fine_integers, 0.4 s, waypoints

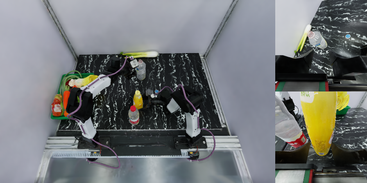R 246 18 65, 0 100 -5, 100 -1 -3, 79. L 451 49 185, 52 -76 -39, -84 -40 -35, 57. Camera -176 9 958, 51 2 -86, 0 -100 -2
24622,1808,6485,-12627,-12177,-11659,7906,45117,4879,18488,18568,-14996,15187,5691

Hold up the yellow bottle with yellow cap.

25669,2151,6586,-12693,-12110,-11924,5555,39934,6342,23350,18632,-19307,13385,5620
